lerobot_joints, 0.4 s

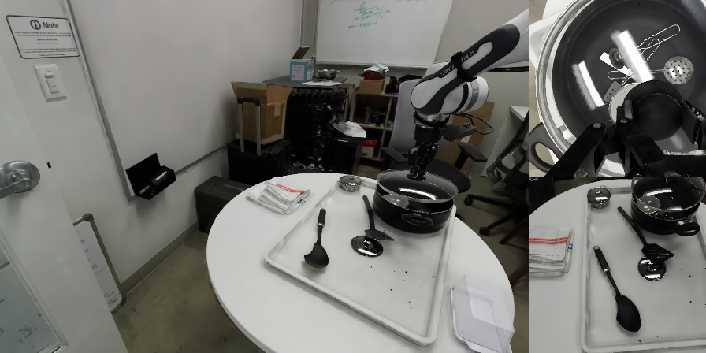R joints -15 53 -17 -84 19 131 -22, 613 -329 185, -6 3 -100, 26 96 1, 46. Camera 434 606 598, 61 -64 -47, -72 -69 -1
{"j1.pos": -14.5, "j2.pos": 53.4, "j3.pos": -17.2, "j4.pos": -84.2, "j5.pos": 19.0, "j6.pos": 131.2, "j7.pos": -22.2, "grip.pos": 53}

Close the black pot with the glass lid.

{"j1.pos": -14.2, "j2.pos": 53.0, "j3.pos": -17.2, "j4.pos": -85.0, "j5.pos": 18.9, "j6.pos": 131.3, "j7.pos": -22.0, "grip.pos": 7}
